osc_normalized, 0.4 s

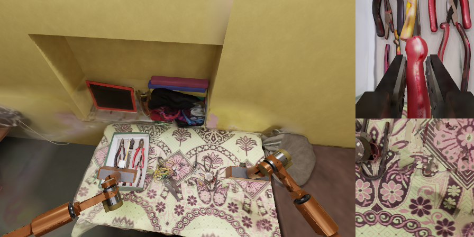R 539 -288 192, 25 -2 -97, -10 -100 0, 84. L 582 284 149, 50 14 -85, -5 -98 -19, 11. Base. Camera 255 1 995, 62 0 -78, 1 -100 0

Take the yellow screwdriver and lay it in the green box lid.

[0.000, 0.000, 0.000, 0.000, 0.000, 0.000, -1.00, 0.168, 0.565, -0.255, 0.086, -0.012, 0.228, 1.00, 0.000, 0.000, 0.000]
